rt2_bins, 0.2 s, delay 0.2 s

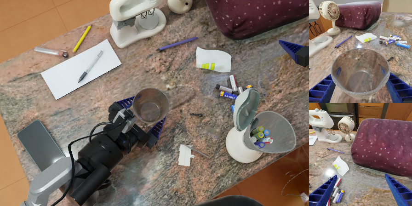R 434 -412 218, 74 31 -60, 38 -92 -2, 103. L 382 -38 62, 53 -81 -26, -84 -55 0, 87. Camera 180 7 886, 25 -7 -97, -26 -96 0

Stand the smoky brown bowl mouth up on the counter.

0 128 128 128 128 128 128 0 128 127 117 128 127 128 65
